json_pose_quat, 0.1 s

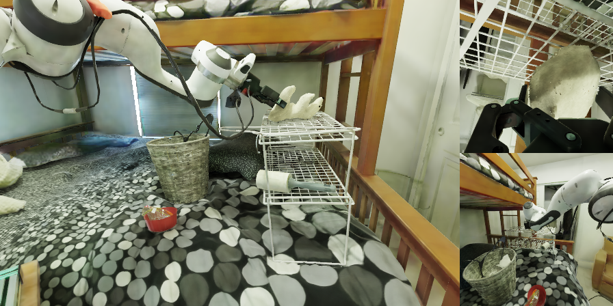R 883 103 412, 72 -43 -55, 44 89 -13, 88. Camera 219 -481 510, 57 77 -30, 80 -60 -1
{"arm": {"position": [0.883, 0.103, 0.412], "rotation": [0.446, 0.170, 0.864, -0.162], "gripper": 0.088}}

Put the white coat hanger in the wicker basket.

{"arm": {"position": [0.878, 0.106, 0.415], "rotation": [0.445, 0.166, 0.864, -0.165], "gripper": 0.089}}
